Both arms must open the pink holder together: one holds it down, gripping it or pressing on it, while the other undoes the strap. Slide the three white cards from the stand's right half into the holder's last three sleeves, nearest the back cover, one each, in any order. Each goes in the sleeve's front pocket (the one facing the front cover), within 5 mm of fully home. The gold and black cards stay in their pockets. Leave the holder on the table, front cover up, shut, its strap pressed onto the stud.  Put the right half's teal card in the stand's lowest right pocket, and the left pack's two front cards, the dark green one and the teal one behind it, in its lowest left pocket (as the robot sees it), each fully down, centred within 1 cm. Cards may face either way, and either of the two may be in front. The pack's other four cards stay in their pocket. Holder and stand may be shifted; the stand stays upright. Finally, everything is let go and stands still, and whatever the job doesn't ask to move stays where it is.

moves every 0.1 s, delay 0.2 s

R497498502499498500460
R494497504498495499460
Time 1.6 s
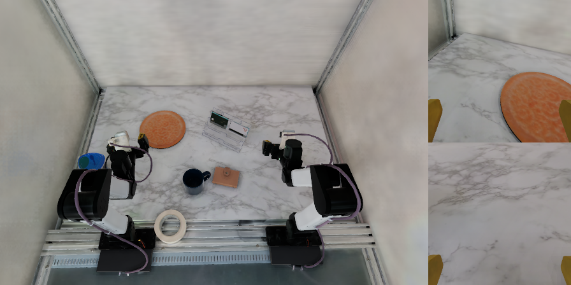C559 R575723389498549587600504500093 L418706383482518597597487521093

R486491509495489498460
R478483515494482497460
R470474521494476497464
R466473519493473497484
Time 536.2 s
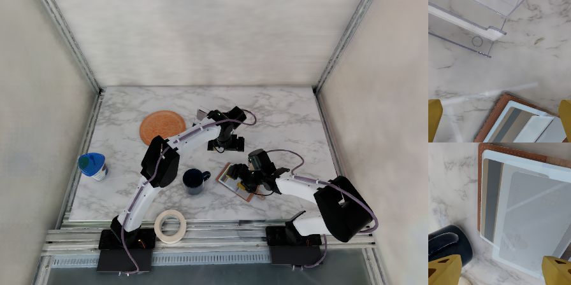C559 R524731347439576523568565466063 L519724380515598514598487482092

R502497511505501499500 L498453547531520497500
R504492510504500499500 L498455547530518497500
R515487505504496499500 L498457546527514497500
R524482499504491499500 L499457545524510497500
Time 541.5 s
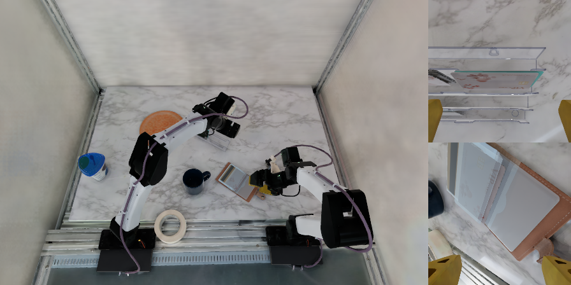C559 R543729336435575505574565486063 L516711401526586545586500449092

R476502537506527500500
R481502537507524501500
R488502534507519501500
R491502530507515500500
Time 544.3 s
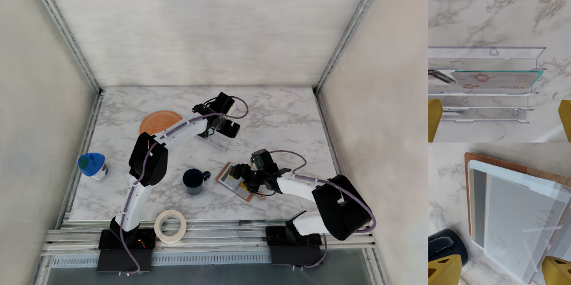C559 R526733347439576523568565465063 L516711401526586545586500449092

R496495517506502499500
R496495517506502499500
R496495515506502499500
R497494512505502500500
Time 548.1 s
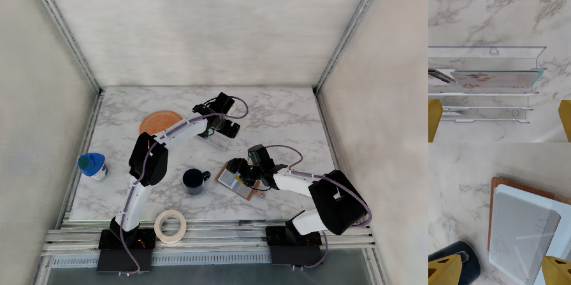C559 R523730353440574530568567469063 L516711401526586544586500449092

R500504498
R500504498
R500503498
R501503498
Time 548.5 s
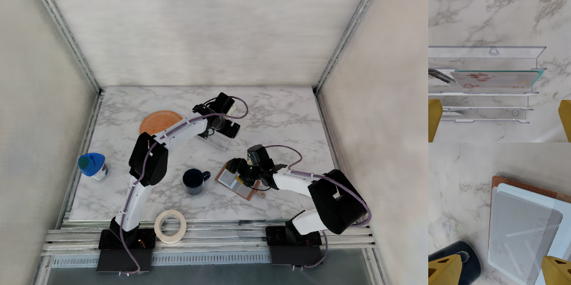C559 R523731353440574529567567468063 L516711401526586544586501449092

R501503498
R501503498
R501503498
R502503498
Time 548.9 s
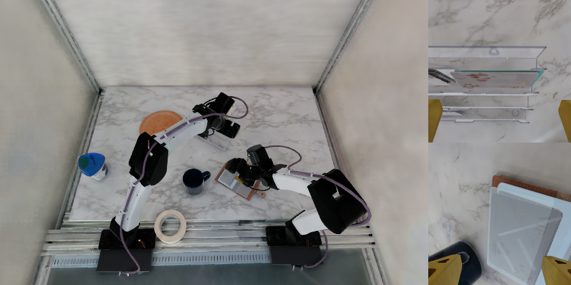C559 R523731353440575529567567468063 L516711401526586544586500449092

R502502498
R502502498
R502502498
R502502498
R502502498
R501502498
R501502498
R501502498
R501502498
R502502498
R501502498
R501502498
R501502498
R501502498
R501502498
R501502498
R503494497 L499504503496500502500
R505486496499499500500 L498508506491500505500
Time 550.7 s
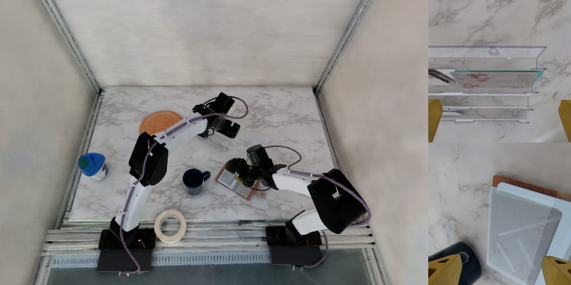C559 R523731353440575529567567467063 L516711401526586544586500449092

R516481491500494500500 L500509508490500506500
R523471491504488502500 L497505508490500506500
R529471490506482504500 L493500503492499505500
R528478485506478504500 L493497502494500503500
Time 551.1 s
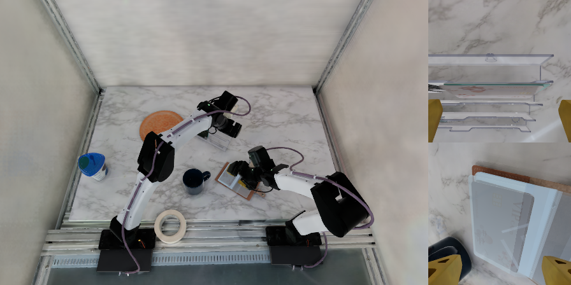C559 R527731350443579525570562464063 L518716404522589539586501449092

R523483482505476504500 L494496500496500502500
R510484485505479505500 L495496500
R506484489507481506500 L496494501
R505485493508483506500 L497493502
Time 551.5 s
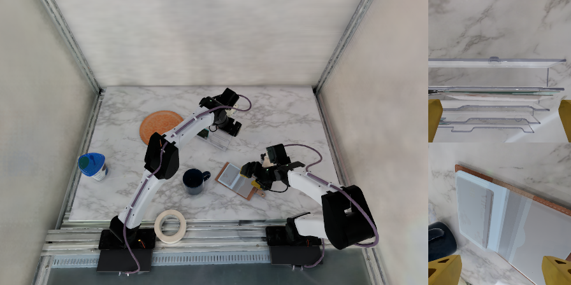C559 R540729345442580515575560472063 L518717405519592533586501449092

R507487496508486506500 L497492503
R505487498508487506500 L498492504
R503487500508489506500 L498492504
R501488501507490506500 L499495503
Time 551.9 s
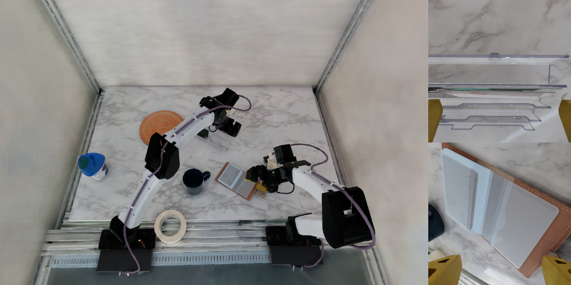C559 R544729342440579509577561480063 L517717405519593533586501449092

R501489502507491506500
R501490502506491506500 L500502499
R502490503506492506500 L500502499
R500489504506493505500
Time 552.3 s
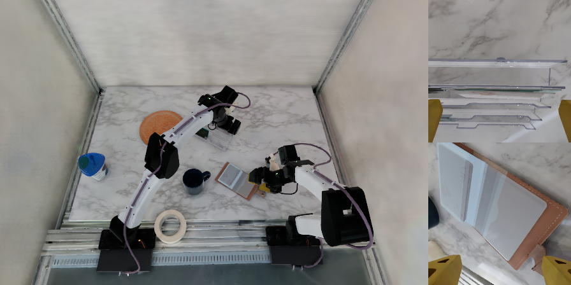C559 R546730340439579507577562485063 L517715405519592533586500450092

R497488505506494505500
R495487506506495506500
R495488507506497506500
R495488507506497506500
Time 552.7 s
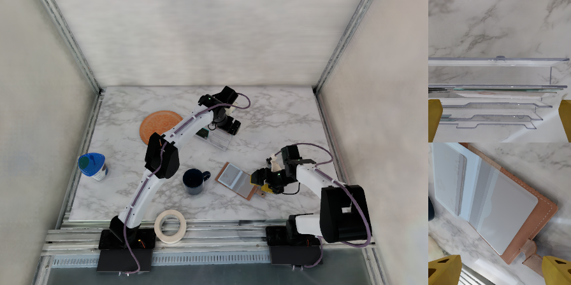C559 R548730339439579504578561488063 L517716405519593533586500449092

R495488508505498506500
R495489507505498505500
R496492506504499503500
R498496502502499502500
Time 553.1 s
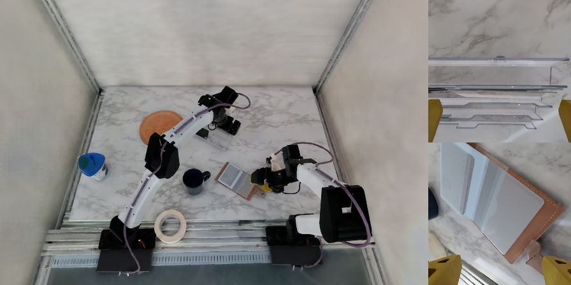C559 R547728340436577505576564491063 L517716405519593533586500449092

R499498502
R500498502
R500499502
hold
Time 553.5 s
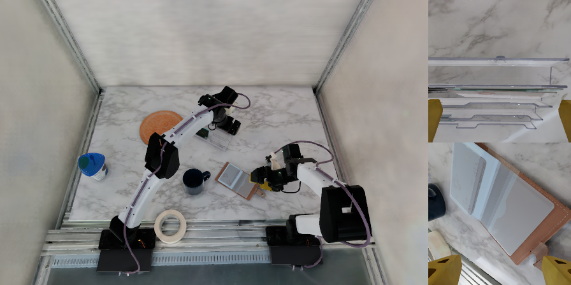C559 R546727341434575506575566493063 L517716405519593533586500449092

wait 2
L501500500500500500493
L501499500500501500493
hold
L502499500
L502499500
